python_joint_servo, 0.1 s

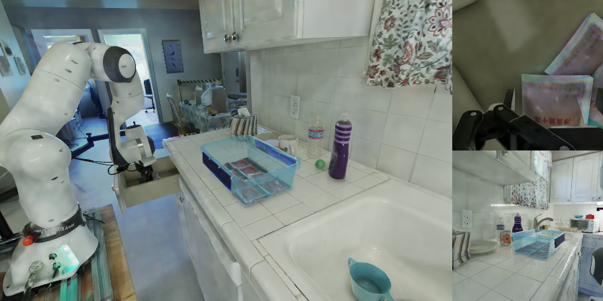R joints 27 39 15 -131 -51 171 120, 316 400 -158, 4 10 -99, 50 86 10, 88. Camera 156 -695 438, 47 79 -38, 84 -53 -7
arm.servo_j([0.480, 0.676, 0.262, -2.282, -0.891, 2.992, 2.087])
arm.gripper.move(0.088)

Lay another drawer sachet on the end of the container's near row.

arm.servo_j([0.518, 0.696, 0.221, -2.265, -0.926, 3.031, 2.128])
